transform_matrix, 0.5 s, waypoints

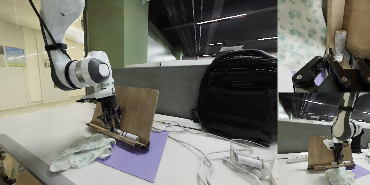R 491 4 65, 16 -12 -98, 98 -13 18, 34. Camera 84 -326 303, 89 45 -13, 45 -89 2
matrix: 0.149 0.976 0.160 0.491 0.984 -0.130 -0.122 0.004 -0.099 0.175 -0.980 0.065; gripper: 0.034

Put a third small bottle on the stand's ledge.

matrix: 0.142 0.978 0.154 0.484 0.985 -0.123 -0.124 -0.007 -0.102 0.170 -0.980 0.106; gripper: 0.027
